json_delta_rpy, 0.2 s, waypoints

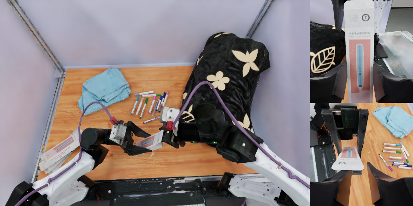R 161 -9 336, 22 87 -43, 98 -20 9, 29. L 145 30 274, -15 -98 15, -99 15 2, 47. Camera -34 21 902, 49 -2 -87, -2 -100 1

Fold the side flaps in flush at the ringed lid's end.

{"right": {"position": {"x": -1.0, "y": -4.2, "z": 4.2}, "rotation": {"roll": -0.2, "pitch": -0.3, "yaw": -1.1}, "grip": 0.32}, "left": {"position": {"x": -0.2, "y": -0.2, "z": -0.7}, "rotation": {"roll": 0.2, "pitch": 0.1, "yaw": -0.4}, "grip": 0.42}}
